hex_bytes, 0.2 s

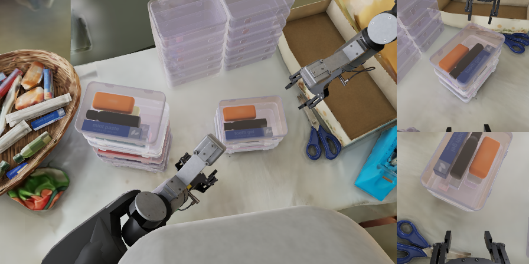R 251 788 378, -48 86 -16, -49 -11 86, 53. L 11 791 195, 40 74 54, 73 10 -68, 53. Camera 897, 0 94 33, 100 0 0

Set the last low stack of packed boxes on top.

7FA8098C68008008003EC8087FB8FD8008008003E0
